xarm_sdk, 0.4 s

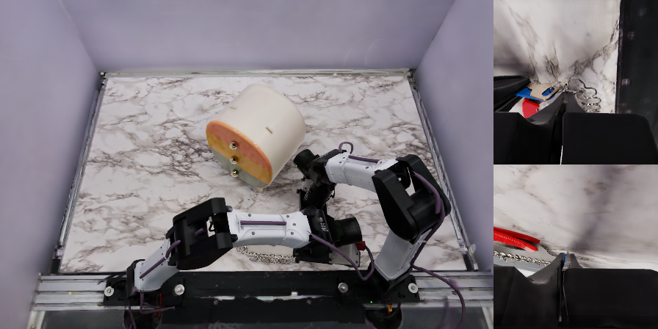R 153 -121 17, -28 24 -93, -15 -97 -20, 4. L 97 -110 27, 9 -17 -98, -98 15 -12, 3. Camera -164 38 965, 49 0 -87, -1 -100 0
right.set_servo_cartesian([153.3, -120.7, 16.6, -167.8, 18.1, -5.2])
right.set_gripper_position(34)
left.set_servo_cartesian([96.9, -109.6, 26.6, -173.2, -8.6, -99.9])
left.set_gripper_position(27)

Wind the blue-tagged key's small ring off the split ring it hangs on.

right.set_servo_cartesian([154.0, -122.4, 15.4, -170.1, 16.9, -6.8])
right.set_gripper_position(0)
left.set_servo_cartesian([97.9, -108.4, 30.5, -173.4, -8.2, -99.8])
left.set_gripper_position(0)
